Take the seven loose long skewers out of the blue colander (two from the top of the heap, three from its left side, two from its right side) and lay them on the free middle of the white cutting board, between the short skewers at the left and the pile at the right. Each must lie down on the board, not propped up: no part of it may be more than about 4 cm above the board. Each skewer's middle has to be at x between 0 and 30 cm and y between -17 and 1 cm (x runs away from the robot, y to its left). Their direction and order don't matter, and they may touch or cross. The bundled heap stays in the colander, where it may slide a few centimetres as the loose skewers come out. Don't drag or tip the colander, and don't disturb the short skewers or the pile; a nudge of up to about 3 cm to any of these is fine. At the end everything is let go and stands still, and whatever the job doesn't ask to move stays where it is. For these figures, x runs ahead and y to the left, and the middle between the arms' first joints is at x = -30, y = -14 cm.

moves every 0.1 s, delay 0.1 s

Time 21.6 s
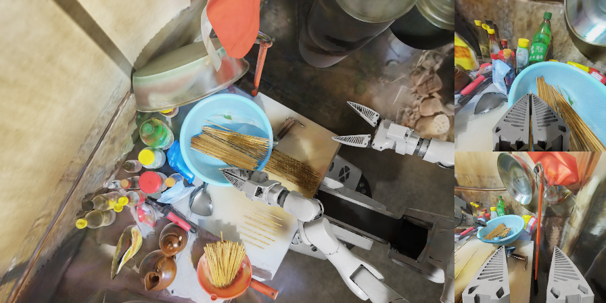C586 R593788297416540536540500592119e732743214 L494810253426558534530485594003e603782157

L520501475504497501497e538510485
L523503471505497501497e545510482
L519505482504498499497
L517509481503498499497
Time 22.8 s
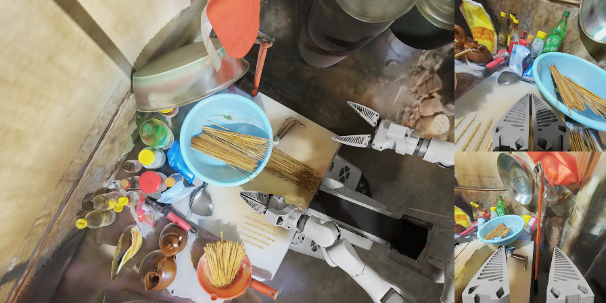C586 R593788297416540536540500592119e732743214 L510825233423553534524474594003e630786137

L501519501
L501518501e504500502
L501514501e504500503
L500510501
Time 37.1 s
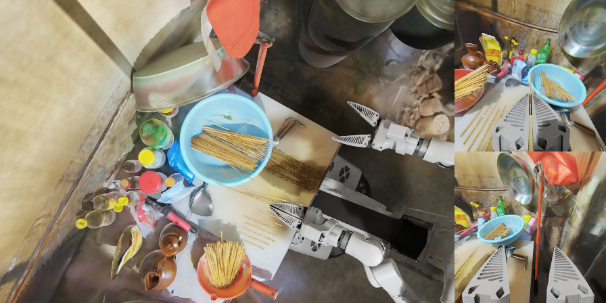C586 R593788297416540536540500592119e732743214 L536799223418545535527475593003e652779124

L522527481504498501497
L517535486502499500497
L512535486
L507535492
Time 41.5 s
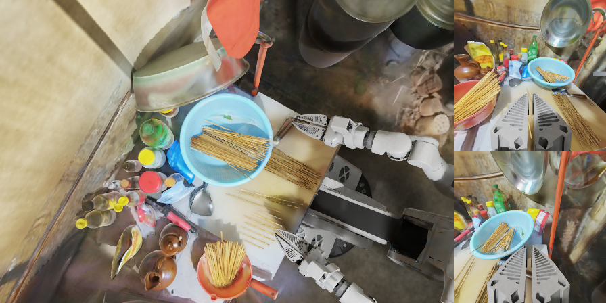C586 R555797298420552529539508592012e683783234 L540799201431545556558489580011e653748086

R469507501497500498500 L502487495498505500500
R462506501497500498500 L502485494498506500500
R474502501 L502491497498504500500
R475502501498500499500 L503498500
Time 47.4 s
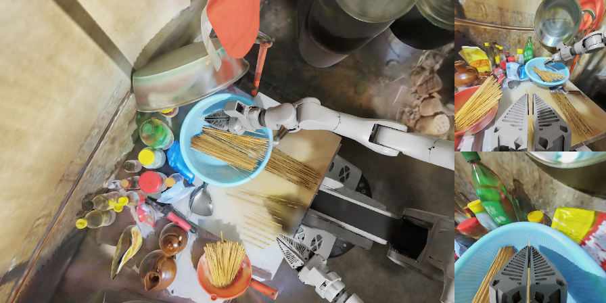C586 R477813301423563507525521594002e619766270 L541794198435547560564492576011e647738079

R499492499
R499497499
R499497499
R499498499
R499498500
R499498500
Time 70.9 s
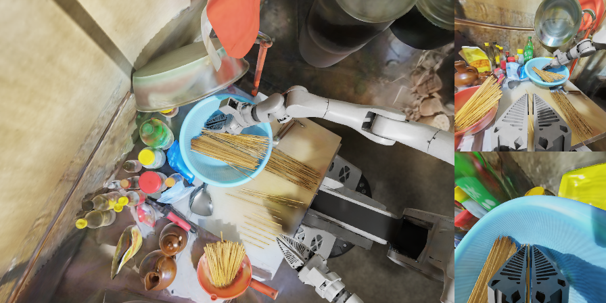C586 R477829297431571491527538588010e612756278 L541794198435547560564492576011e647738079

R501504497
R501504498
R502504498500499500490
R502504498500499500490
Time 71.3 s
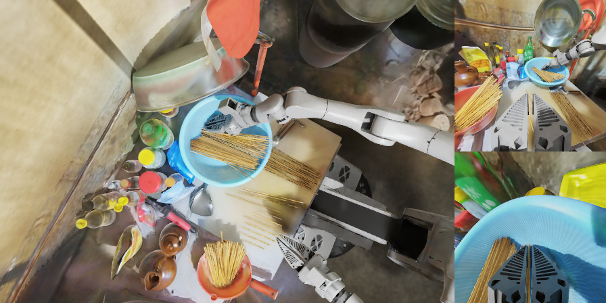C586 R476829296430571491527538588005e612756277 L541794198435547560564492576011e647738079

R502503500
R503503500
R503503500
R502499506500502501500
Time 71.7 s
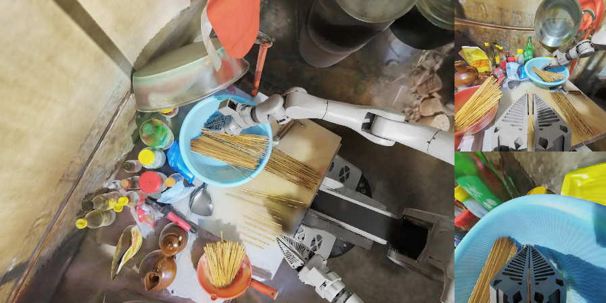C586 R476829296430571490526538589000e612757277 L541794198435547560564492576011e647738079

R502495511500505503500
R502495511500505503500
R501496505500503502500
R500495505500503502500
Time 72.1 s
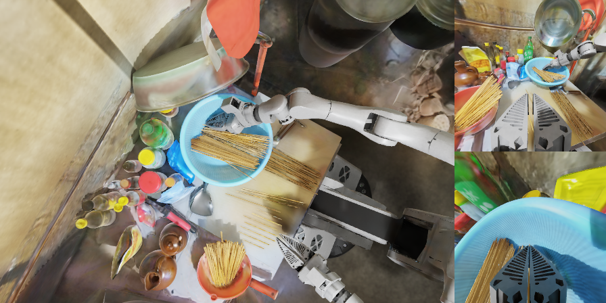C586 R478829299428569494529538588000e615760277 L541794198435547560564492576011e647738079

R499493506499503502500
R499493505499502502500
R499494504
R499496502
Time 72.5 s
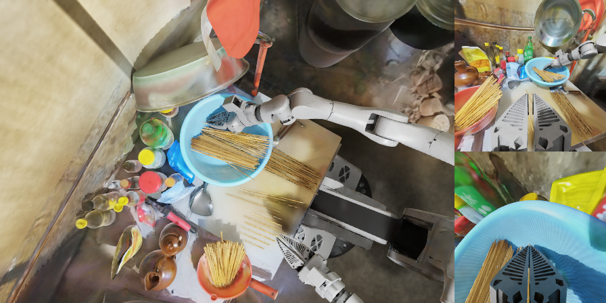C586 R478828301427569496531538587000e617761277 L541794198435547560564492576011e647738079

R498496501
R498496501
R498496501
R498496500
R499497500
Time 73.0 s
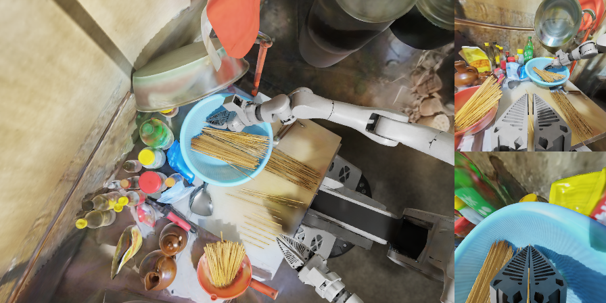C586 R478827301427568496531538587000e617762277 L541794198435547560564492576011e647738079

hold
hold
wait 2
R500500500500501500514
R500500500500501500511
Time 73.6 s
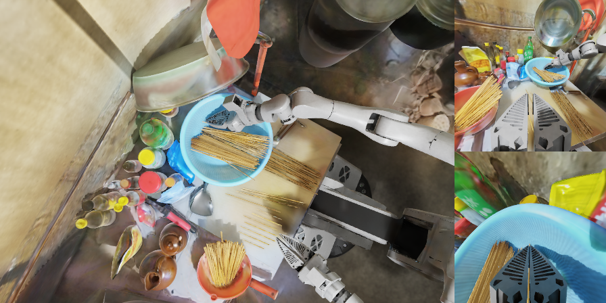C586 R478827301426568496531539587000e617762278 L541794198435547560564492576011e647738079

R499500498500500500509
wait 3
R501502498
R503503497
R505505497500499499500
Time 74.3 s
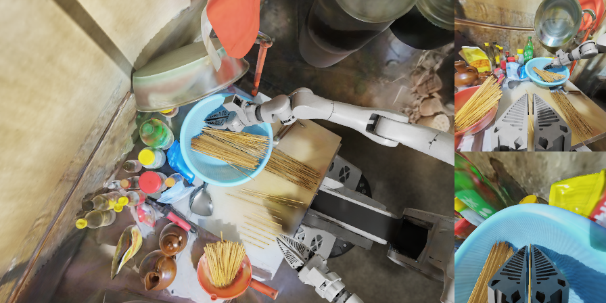C586 R478827301426568497532539586010e617762277 L541794198435547560564492576011e647738079

R505506497
R505505498
R504504498
R503503500
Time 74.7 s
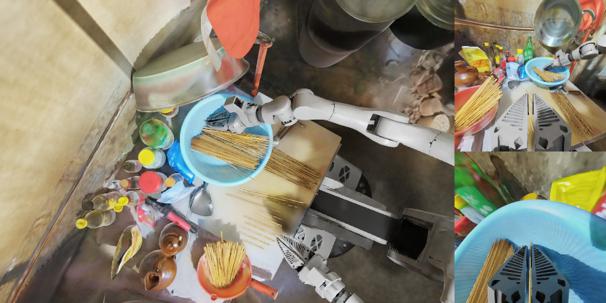C586 R479828300427568496531539587010e618763277 L541794198435547560564492576011e647738079

R502503500500500499490
R502503500500500499490
R502502500
R501502500
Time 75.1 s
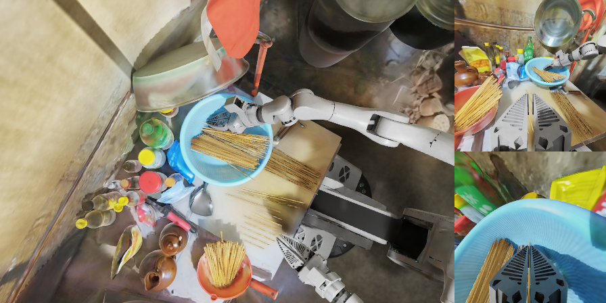C586 R479828300427568496532539587002e618763277 L541794198435547560564492576011e647738079

hold
R500498502
R499495503500499501498
R499495503
R499497502
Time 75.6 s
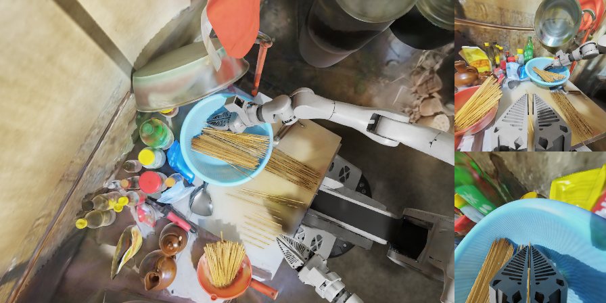C586 R479828300427568496531539587002e618763278 L541794198435547560564492576011e647738079

R498498500
R498498500
R498498500
R498498500
R499498500
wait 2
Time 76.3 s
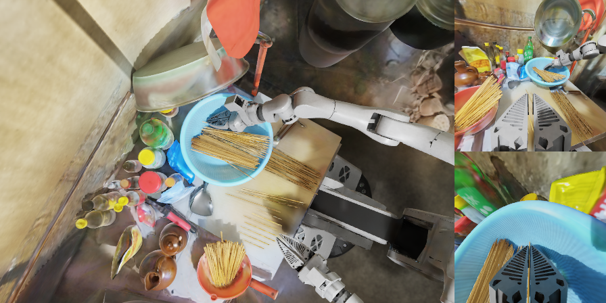C586 R479827301427568496531539587002e618763278 L541794198435547560564492576011e647738079

hold
hold
R500500500500500500514
R500501500500500500509
R500501500500500500506
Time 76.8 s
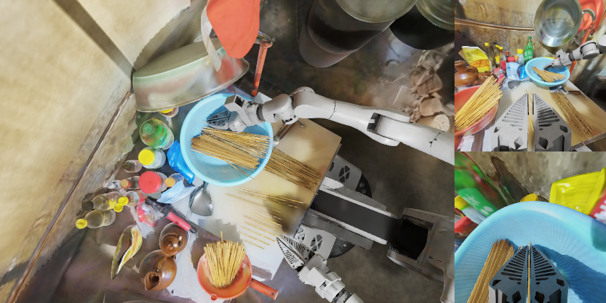C586 R479827301426568496531539587008e619763278 L541794198435547560564492576011e647738079

hold
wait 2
R502502499506499498500
R503503498511498496500
R502502496510498496500
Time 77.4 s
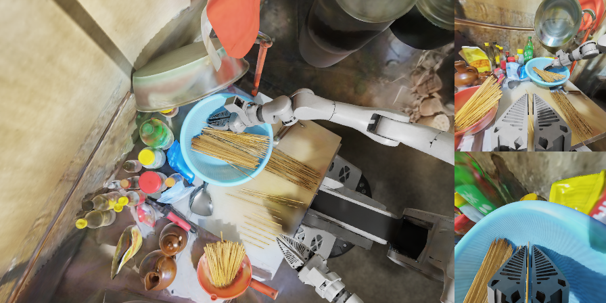C586 R480828301428569499531534589011e619763277 L541794198435547560564492576011e647738079

R500499497505499498489
R498497499501499500489
R498498501
R499498501
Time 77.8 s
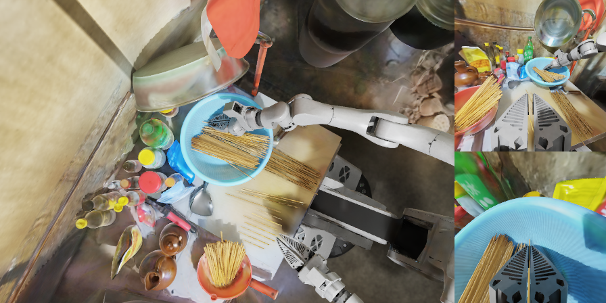C586 R480829299430571502530528591003e618763276 L541794198435547560564492576011e647738079

R499498502
R499498501
hold
hold
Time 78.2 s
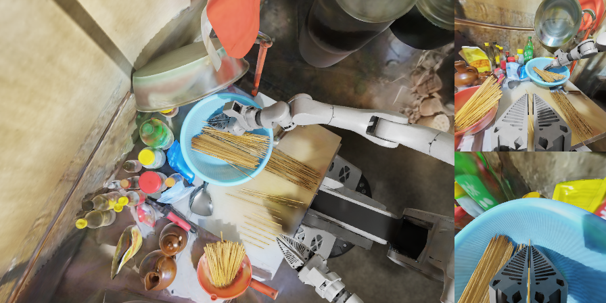C586 R480828300429571502530527591003e618763277 L541794198435547560564492576011e647738079

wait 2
R498490501501498503498
R495480502502495506498
R497476501501495504498
R498474501501496502498
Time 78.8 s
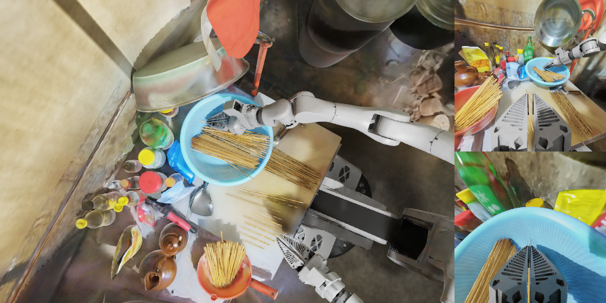C586 R478823300426568500525527593003e619763279 L541794198435547560564492576011e647738079

R498471499
R498470500
R499482500
R499492499
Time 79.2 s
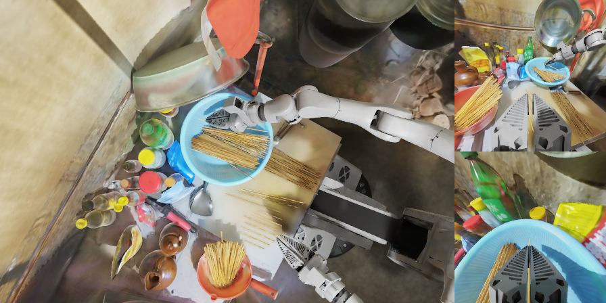C586 R478814300426567498522526594003e619762281 L541794198435547560564492576011e647738079

R499497500
R499497500
R499498500
hold
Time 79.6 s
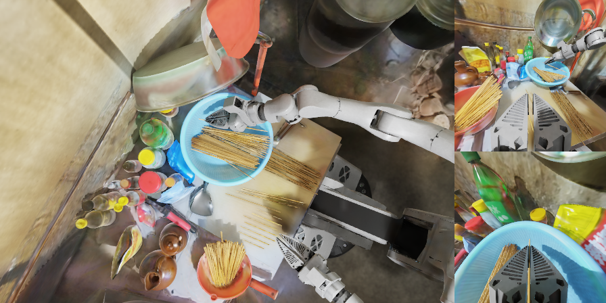C586 R478813300426567498521526594003e619762281 L541794198435547560564492576011e647738079

hold
hold
R506492491
R513485482
R519488471500500501498
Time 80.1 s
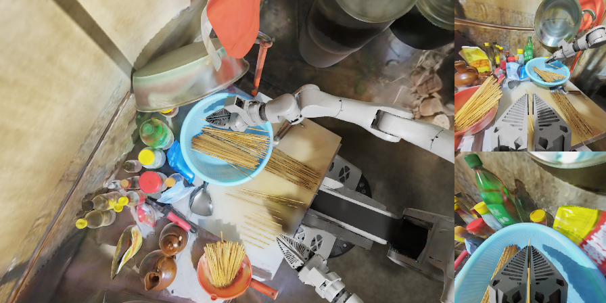C586 R479810299425566499522527594003e620763280 L541794198435547560564492576011e647738079

R522494467500500502498
R523497465
R523501466500499501498
R523502466500499502498e526520487
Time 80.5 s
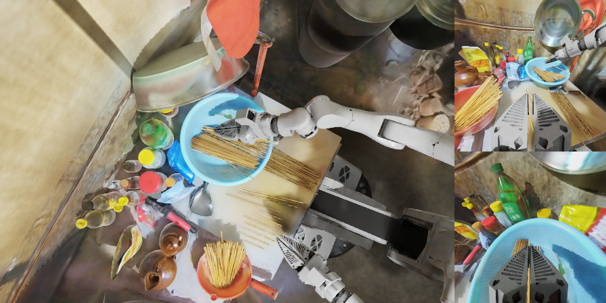C586 R487805288424564500522527594003e627771275 L541794198435547560564492576011e647738079

R524504466500500502498e528520487
R515505479
R515504477
R519502471500499502498
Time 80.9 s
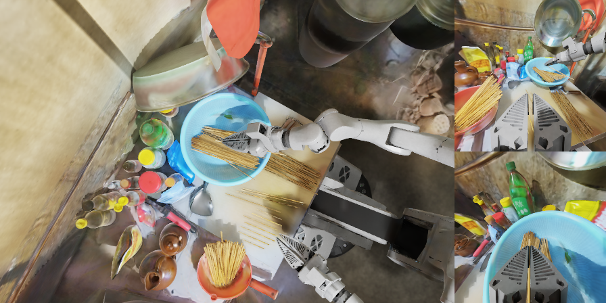C586 R495805278422563500522527594003e636777270 L541794198435547560564492576011e647738079

R523503464e527514486
R515504478
R514502478501500501498
R518501472
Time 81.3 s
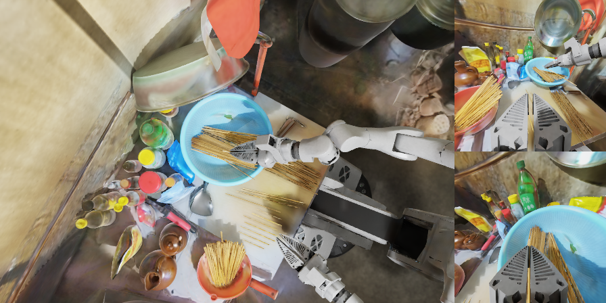C586 R501806269421561500521527594003e643781266 L541794198435547560564492576011e647738079

R523503466500500502498
R514502479
R515503479500500501498
R519501474501500502498
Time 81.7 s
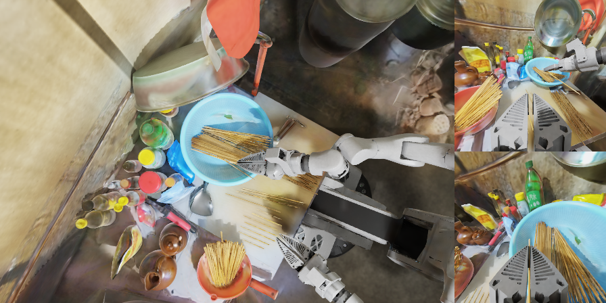C586 R508806259420559501521527594003e651784260 L541794198435547560564492576011e647738079

R523501467
R515502480e517504480
R514503480500501502498e519503478
R519504473
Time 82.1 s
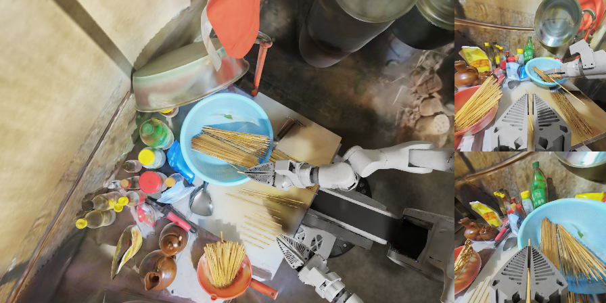C586 R514806251418558502520526594003e659786255 L541794198435547560564492576011e647738079

R523505465500499502498
R519514474
R517526479e532500487
R515530482500501501498e530499487
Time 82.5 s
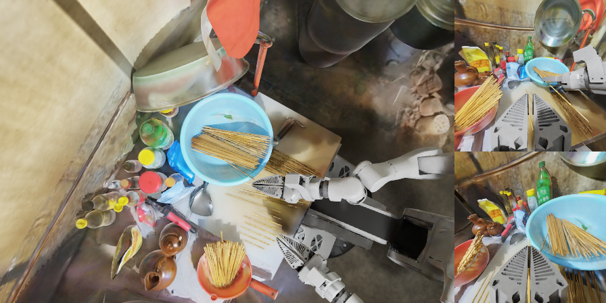C586 R521809240417555502519526595003e669787250 L541794198435547560564492576011e647738079

R511535485
R506538494
R503535499
R502524498
